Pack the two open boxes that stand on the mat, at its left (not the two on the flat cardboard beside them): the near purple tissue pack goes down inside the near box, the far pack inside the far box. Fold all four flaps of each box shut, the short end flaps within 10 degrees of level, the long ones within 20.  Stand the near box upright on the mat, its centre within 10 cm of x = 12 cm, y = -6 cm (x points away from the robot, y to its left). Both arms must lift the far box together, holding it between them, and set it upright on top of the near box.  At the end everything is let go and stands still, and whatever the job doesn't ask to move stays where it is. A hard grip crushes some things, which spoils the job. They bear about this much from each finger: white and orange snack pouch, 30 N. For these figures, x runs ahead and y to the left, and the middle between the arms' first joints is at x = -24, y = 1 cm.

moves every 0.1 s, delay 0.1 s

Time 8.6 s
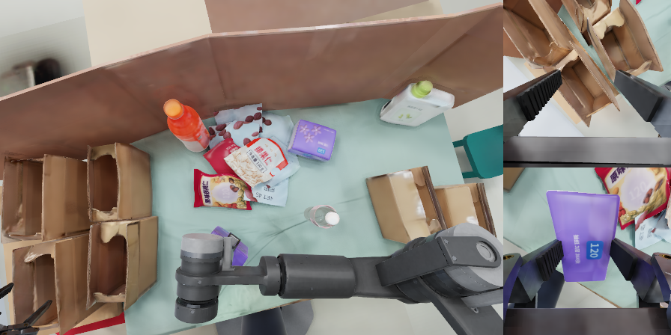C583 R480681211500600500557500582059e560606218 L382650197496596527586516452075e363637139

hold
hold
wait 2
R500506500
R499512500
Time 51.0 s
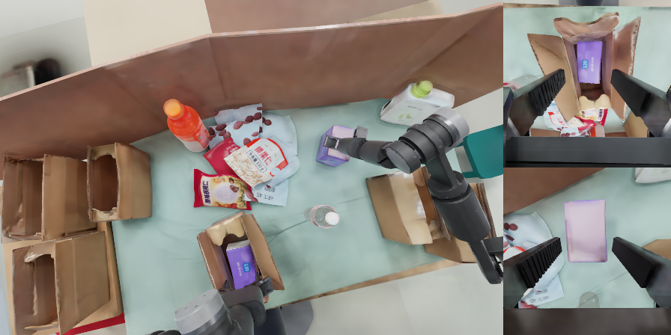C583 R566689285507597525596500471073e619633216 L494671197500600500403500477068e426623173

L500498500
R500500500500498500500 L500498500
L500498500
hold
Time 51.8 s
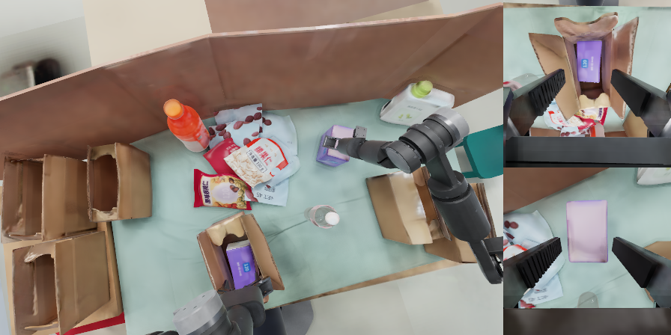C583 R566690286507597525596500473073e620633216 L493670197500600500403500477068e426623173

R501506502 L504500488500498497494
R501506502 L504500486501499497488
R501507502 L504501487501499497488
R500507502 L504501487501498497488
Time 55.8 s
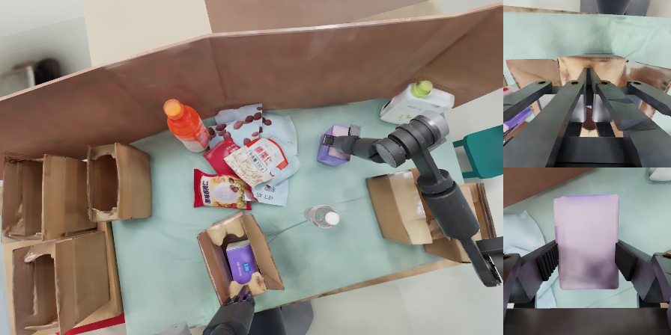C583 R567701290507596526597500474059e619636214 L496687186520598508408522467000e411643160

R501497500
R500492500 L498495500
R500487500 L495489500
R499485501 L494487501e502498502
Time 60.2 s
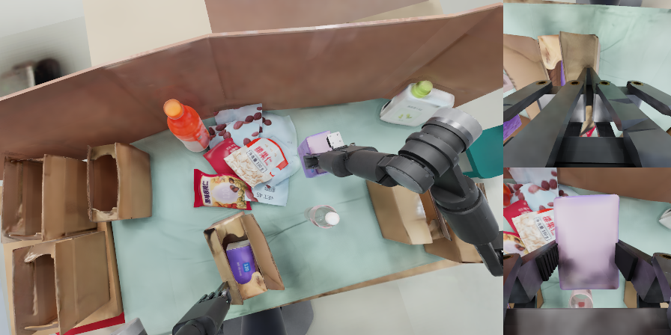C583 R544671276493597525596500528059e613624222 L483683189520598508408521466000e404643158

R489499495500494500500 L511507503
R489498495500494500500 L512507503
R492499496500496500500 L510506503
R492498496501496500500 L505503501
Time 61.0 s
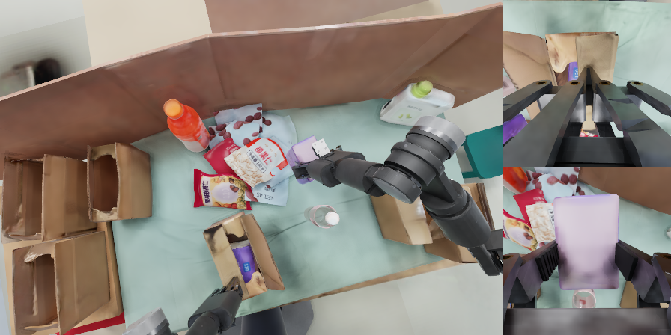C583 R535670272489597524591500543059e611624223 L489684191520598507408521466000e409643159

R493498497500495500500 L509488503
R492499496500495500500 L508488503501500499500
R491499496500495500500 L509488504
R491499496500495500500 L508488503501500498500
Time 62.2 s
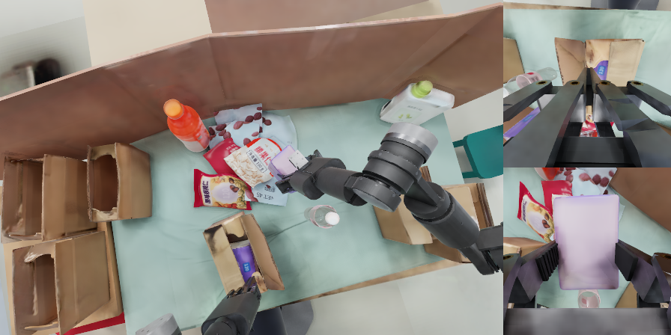C583 R524670267484597520578500563059e606622224 L501672196525596509410526466000e417635166

R498499499 L513499505
R498499499501499500500 L513499504
L514499504500500499500
L514499505501500498500
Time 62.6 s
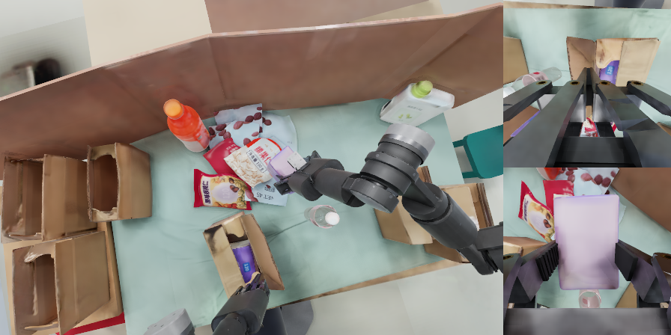C583 R523670266484597520578500563059e605622224 L507671198527596510411529466000e420633168

R498500500500499500500 L513499505e502492505
R498500500 L513499504e502490507
L506499504
L508500503500501499500
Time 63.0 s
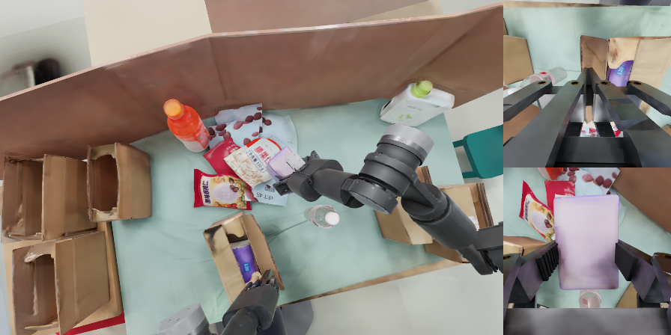C583 R523669266483597520577500564059e605622224 L511671200528596511411530466000e422631169

L512501504501500498500
L513501504
L513501504500500499500
L513501505e504494504
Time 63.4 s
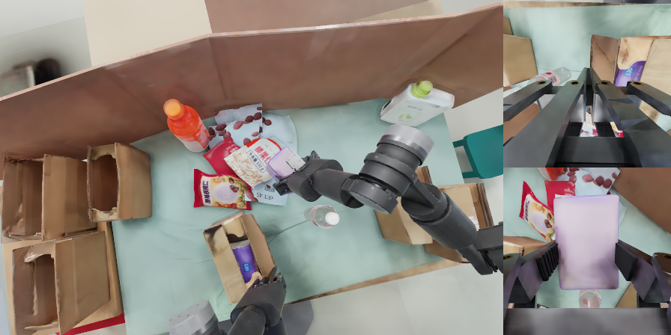C583 R523669266483596520577500564059e605622224 L516671202530595511411532466000e424630169

L513501505500501498500e504494504
L513500505
L510500503
L506506502
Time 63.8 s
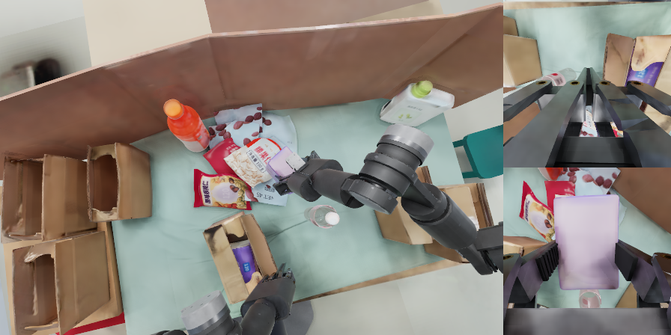C583 R523669266483596520577500564059e605622224 L522672203532594511412534467000e426629170

L504512501501500500500
L503513500
L500514499
L498514499
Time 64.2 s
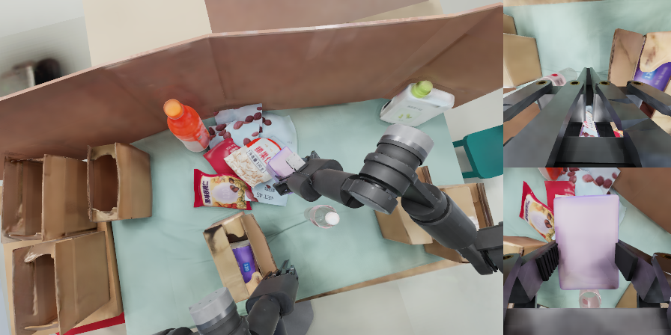C583 R523669266483596520577500564059e605622224 L523676204532594512412534468000e427630169

L498515499
L498515499
L498515498
L498514498
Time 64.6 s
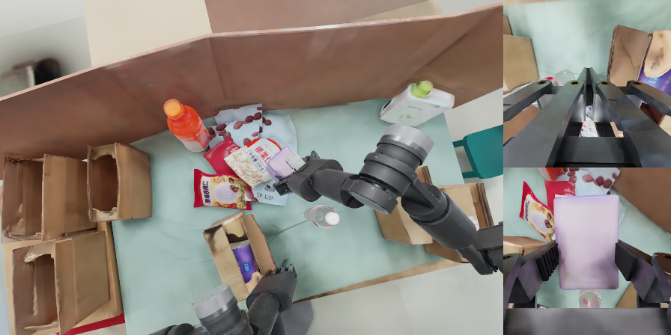C583 R523669266483596520577500564059e605622224 L523682204532594512412534468000e426634167

L498514499e500513490
L495504498e499511492
L493494494
L491490496
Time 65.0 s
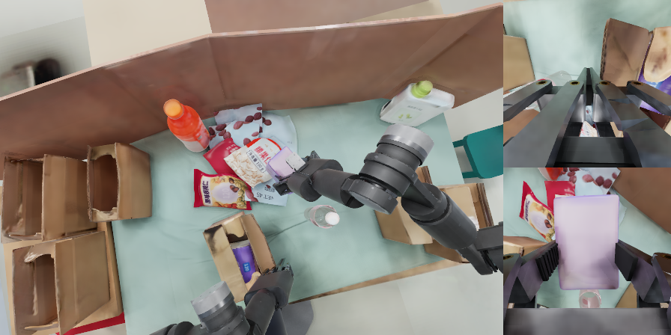C583 R523669266483596520577500564059e605622224 L521684203532594512412534468000e425637164

L490490497
L490491498
L490491498
L490490497
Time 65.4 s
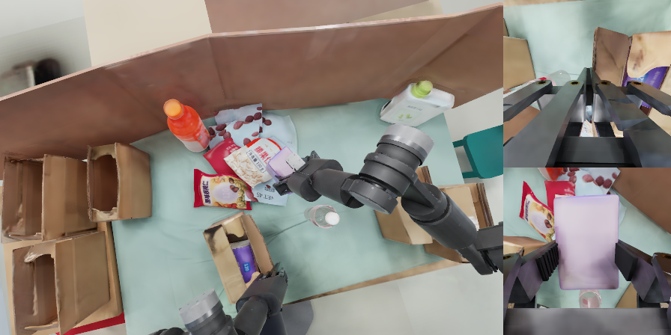C583 R523669266483596520577500564059e605622224 L517680201532594512412534468000e423637165

L492491497
L490495497
L487498496
L486500496
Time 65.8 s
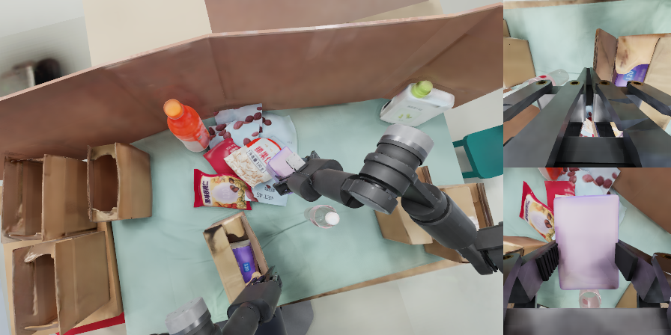C583 R523669266483596520577500564059e605622224 L512678200532594512412534468000e419637165

L486500496
L487500496
L488500496
L488503496
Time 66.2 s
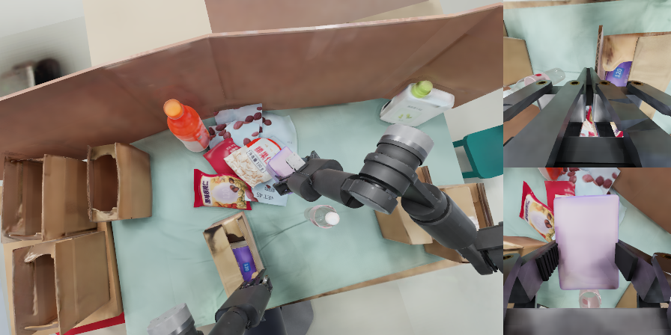C583 R523669266483596520577500564059e605622224 L507677198532594512412534468000e414638164

L488507496
L488508496
L488508496
L492506497
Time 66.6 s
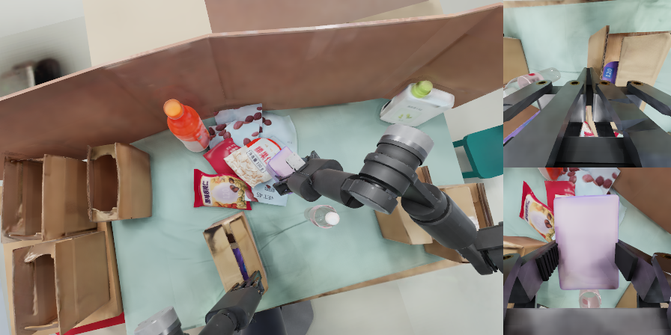C583 R523669266483596520577500564059e605622224 L502680196532594512412534468000e410640162

L495508498
L495511498
L494513497
L494514497
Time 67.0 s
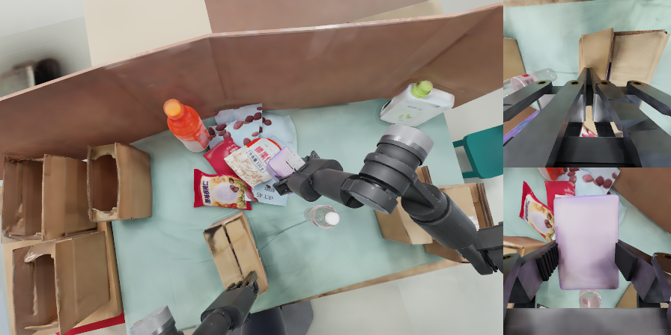C583 R523669266483596520577500564059e605622224 L500684195532594512412534468000e407642159

L496509498
L498503499
Le502504496
L502495502500500500526e505501500
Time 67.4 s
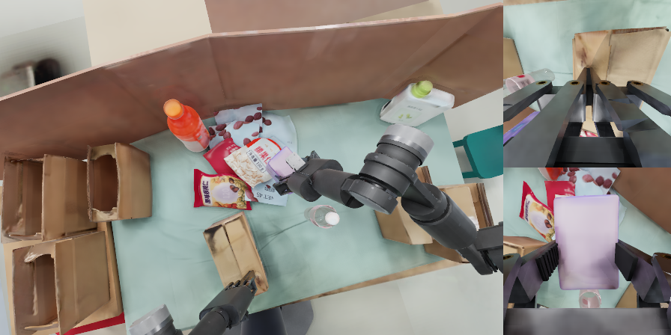C583 R523669266483596520577500564059e605622224 L500685195532594513412535468000e406644158

L505490503500500499526
L506487504500500499520
L505488503
L505487504
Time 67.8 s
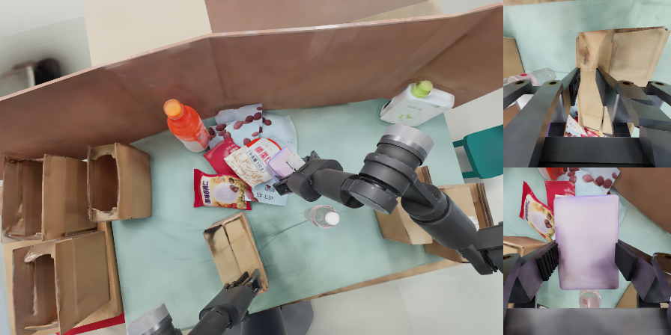C583 R523669266483596520577500564059e605622224 L500682196532594512412535467024e408643159

L505488503
L504491503
L505492503500500500540
L506493503500500500540
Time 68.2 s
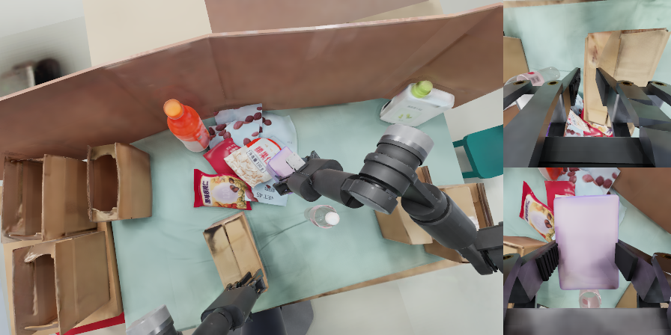C583 R523669266483596520577500564059e605622224 L502678197532594512412535467036e411640162

L506493503500500500538
L505494503500500500519
L504494503500500500508
L504495503e501491507
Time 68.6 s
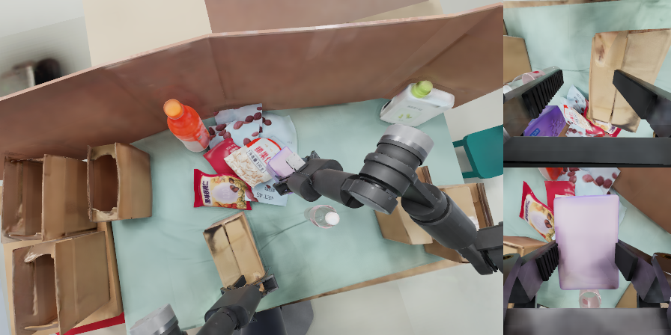C583 R523669266483596520577500564059e605622224 L504676199532594512412534467073e413638164

L504496503e500491507
L502496503
L502496502
L503496501
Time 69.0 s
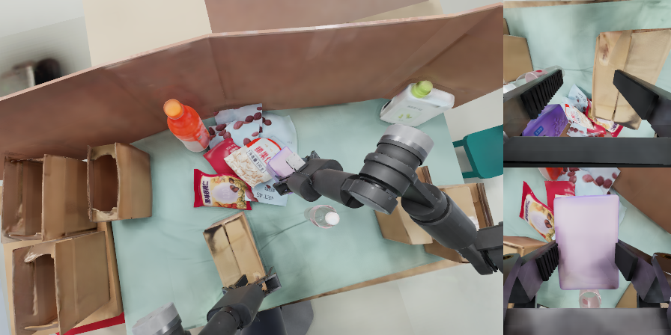C583 R523669266483596520577500564059e605622224 L505674200532594512412534467073e413636165

L502497501
L502497501
L502498501
L502498501
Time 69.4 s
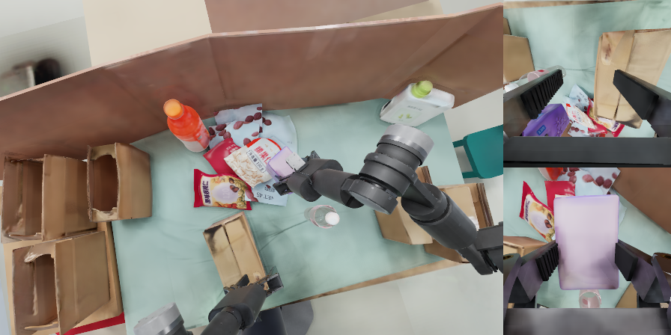C583 R523669266483596520577500564059e605622224 L506673200532594512412534467073e414634166

L502498501e498493505
L501498502e497493505
Re502496502 L500498503
Re502496502 L501498501
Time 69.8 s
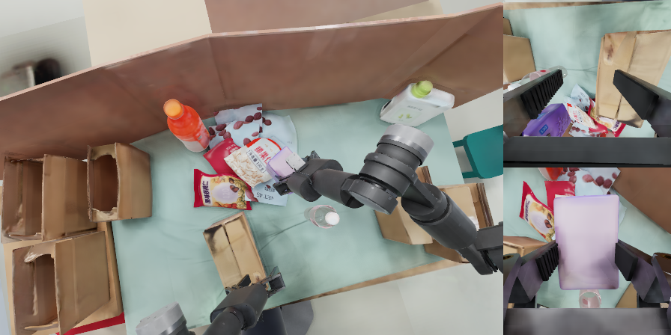C583 R522669266483596520576500564059e605622224 L507672200532594512412534467073e414633167

L501498500
L502498501
L502498501
L501498501
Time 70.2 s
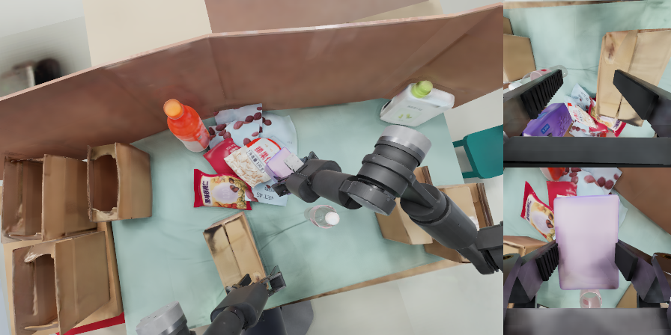C583 R522669266483596520576500565059e605621224 L507671201532594512412534467073e414632168

L501499501
L501499501
hold
hold
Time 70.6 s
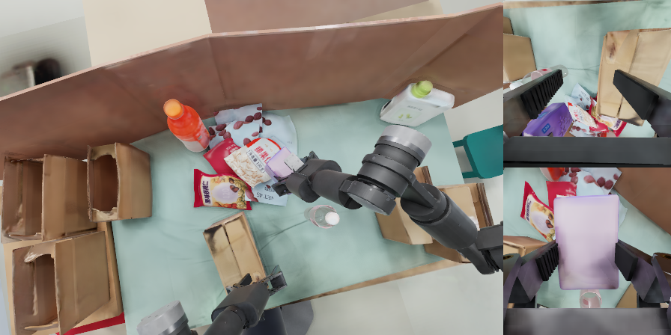C583 R522669266483596520576500565059e605621224 L508671201532594512412534467073e413632168

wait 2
L491500501500498502500e497500500
L463503502498490506500e486501498
L429504503497481510500e471503495
L400503501496474514500e460504491
L383501495496469516500e453504488
